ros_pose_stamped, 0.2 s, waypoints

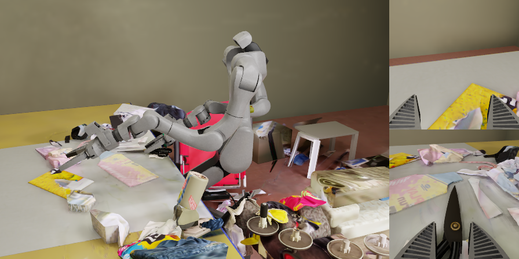R 190 -131 23, 84 -1 -54, -1 -100 1, 56. L 515 236 129, 90 2 -44, 2 -100 -1, 119. Base. Camera 91 1746 810, -7 -94 -34, -100 8 0
right_pose: {position: {x: 0.1898, y: -0.1315, z: 0.0234}, orientation: {x: 0.878, y: -0.002, z: 0.478, w: 0.005}}
right_gripper: {position: 0.0560}
left_pose: {position: {x: 0.5150, y: 0.2359, z: 0.1291}, orientation: {x: -0.849, y: -0.006, z: -0.528, w: 0.007}}
left_gripper: {position: 0.1188}
base: {forward: 0.0000, left: 0.0000, turn_left: 0.000}

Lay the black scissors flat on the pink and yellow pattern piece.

right_pose: {position: {x: 0.1903, y: -0.1313, z: 0.0197}, orientation: {x: 0.878, y: -0.002, z: 0.478, w: 0.005}}
right_gripper: {position: 0.0555}
left_pose: {position: {x: 0.5150, y: 0.2359, z: 0.1289}, orientation: {x: -0.849, y: -0.006, z: -0.528, w: 0.007}}
base: {forward: -0.0001, left: -0.0002, turn_left: 0.000}
